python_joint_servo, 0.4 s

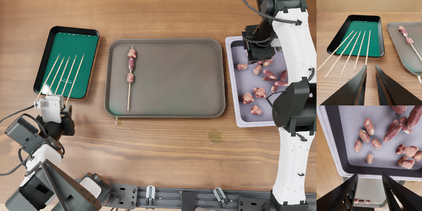R joints 10 143 139 -86 -4 85, 472 -161 98, -1 7 -100, -97 -24 -1, 52. L joints 55 76 19 6 41 37, 245 406 70, 82 1 -57, 3 -100 3, 19. Camera 32 53 880, 29 7 -95, 11 -99 -4
right.servo_j([0.166, 2.491, 2.419, -1.494, -0.061, 1.484])
right.gripper.move(0.052)
left.servo_j([0.968, 1.318, 0.328, 0.112, 0.720, 0.651])
left.gripper.move(0.019)

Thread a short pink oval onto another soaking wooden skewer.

left.servo_j([0.980, 1.328, 0.356, 0.123, 0.769, 0.678])
left.gripper.move(0.020)
